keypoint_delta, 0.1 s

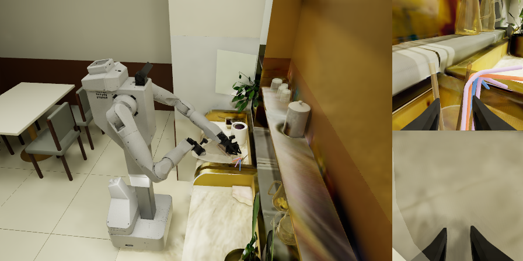R 63 1339 1624, 56 76 34, 52 0 -85, 25. L 308 1193 1449, 49 -3 -87, -87 1 -49, 34. Base. Camera 1355, 0 56 83, 100 0 0

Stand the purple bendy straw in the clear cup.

R500501501498503498498503498 L500500500496500498504500502
